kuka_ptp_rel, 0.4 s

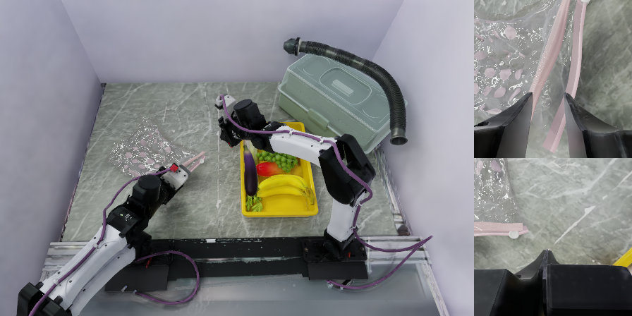R joints 41 106 72 -2 -9 0, 366 47 125, 52 65 -56, 74 -67 -9, 0. L joints -31 26 11 -14 -12 24, 219 228 87, 84 -27 -48, -49 -74 -46, 35. Camera -206 22 942, 51 -2 -86, -2 -100 1

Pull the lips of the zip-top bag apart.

R: PTP_REL {A1 5.50, A2 -4.93, A3 -10.49, A4 9.02, A5 6.07, A6 2.66}
L: PTP_REL {A1 3.42, A2 2.14, A3 -3.14, A4 5.57, A5 2.94, A6 1.61}
L: GRIP(36.0)
